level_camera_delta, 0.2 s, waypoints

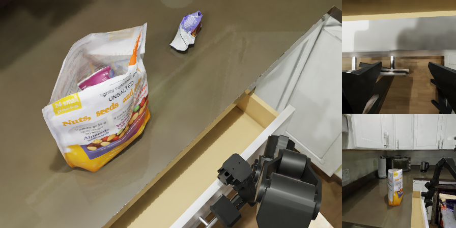R 150 1102 354, -29 93 23, 72 5 70, 86. Camera 988, 0 89 45, 100 0 0

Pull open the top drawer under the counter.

R517500484499498495499
